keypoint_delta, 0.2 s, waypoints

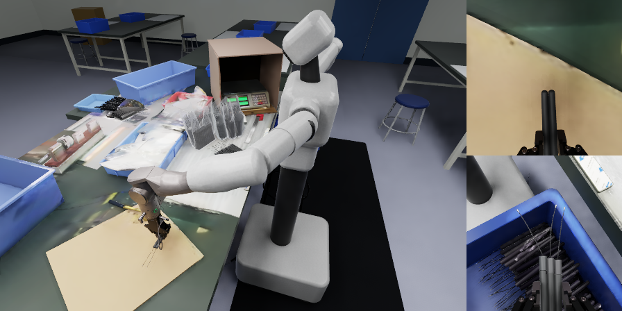R 360 830 1398, -40 83 -38, -70 -1 72, 24. L -258 767 531, 2 100 6, 96 0 -29, 16. Camera 818, 0 61 80, 100 0 0

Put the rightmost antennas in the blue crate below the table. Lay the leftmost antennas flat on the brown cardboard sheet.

R509504504491502517524503482 L496517463482500504511500491
